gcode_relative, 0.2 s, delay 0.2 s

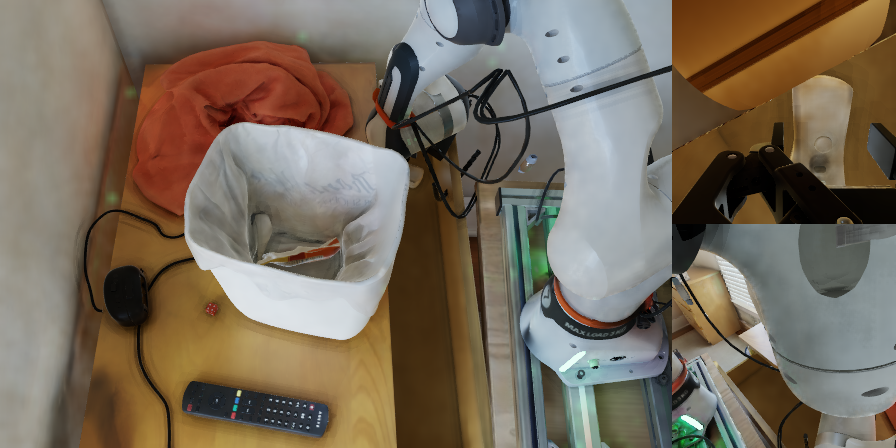R 245 -429 -178, -6 -1 -100, 40 91 -3, 64. Camera 332 433 1022, 4 -51 -86, -100 -7 0

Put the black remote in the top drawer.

G91 G1 X-1.7 Y-0.6 Z47.8 A0.2 B-0.6 C-0.2 S63.5
